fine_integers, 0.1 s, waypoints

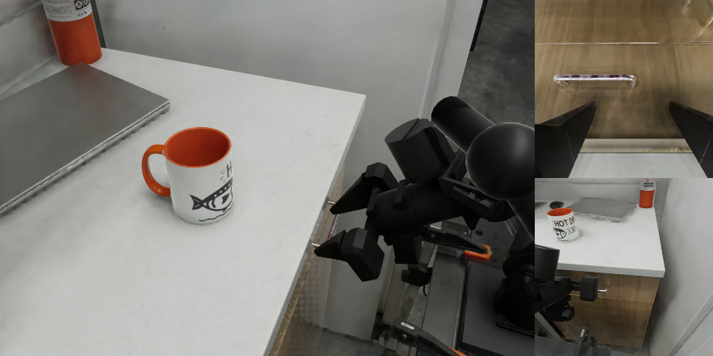R 274 -25 111, 79 3 -62, -3 100 1, 86. Camera 172 477 644, 28 -70 -65, -93 -37 0
27394,-2479,11136,-341,22360,280,8572

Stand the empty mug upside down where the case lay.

25381,-2603,14173,-395,22042,225,8600
